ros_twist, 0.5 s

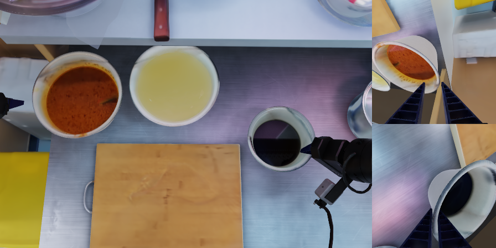R 368 -292 93, 17 40 -90, 39 81 44, 11. L 453 393 180, 25 -31 -92, 23 94 -26, 32. Camera 195 -4 973, 26 1 -97, 2 -100 0

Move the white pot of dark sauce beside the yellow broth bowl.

right_twist: {linear: {x: 0.178, y: 0.074, z: -0.020}, angular: {x: -0.01, y: -0.01, z: -0.23}}
right_gripper: {position: 0.000}
left_twist: {linear: {x: 0.000, y: 0.000, z: 0.000}, angular: {x: 0.00, y: 0.00, z: 0.00}}
left_gripper: {position: 0.032}
